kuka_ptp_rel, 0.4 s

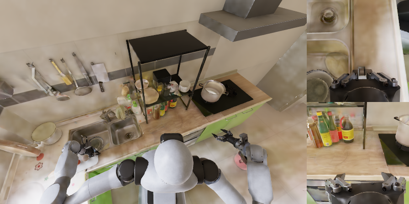R joints -131 50 109 121 51 -34 -55, 301 -451 232, 76 31 -58, 38 -92 1, 90. L joints 150 -22 -97 -89 -15 -8 68, 212 578 15, 10 -28 -96, -94 -35 0, 18. Camera -120 68 1167, 63 0 -78, -2 -100 -1

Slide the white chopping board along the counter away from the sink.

L: PTP_REL {A1 -0.78, A2 -0.85, A3 -1.64, A4 1.13, A5 -3.07, A6 -2.14, A7 3.24}
L: GRIP(0.0)
